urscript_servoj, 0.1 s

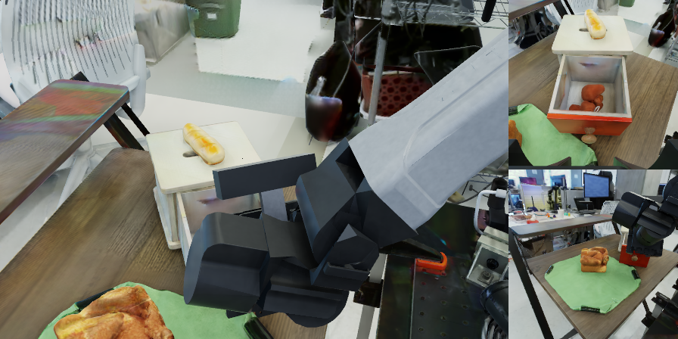R joints 26 111 68 -29 57 68, 398 57 88, 52 -68 -52, -80 -60 0, 48. Camera 266 450 531, 27 -78 -57, -95 -33 0
servoj([0.4457, 1.9415, 1.1936, -0.5019, 0.9971, 1.1885])
rq_move(91)

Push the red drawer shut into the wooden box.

servoj([0.4182, 2.0099, 1.1735, -0.3730, 0.9853, 1.1383])
